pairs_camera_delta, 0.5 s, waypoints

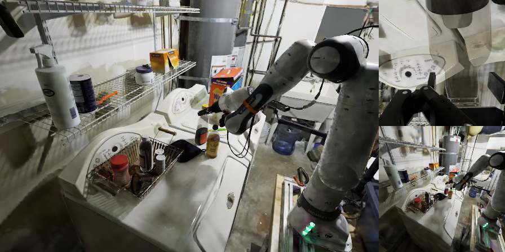R 79 -74 1090, -55 18 81, -76 28 -58, 67. Camera 686, 5 -86 -51

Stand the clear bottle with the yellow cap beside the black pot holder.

position x=+37 y=-16 z=-56 rotation rx=-4.2 ry=+1.5 rz=-3.8 grip=+16
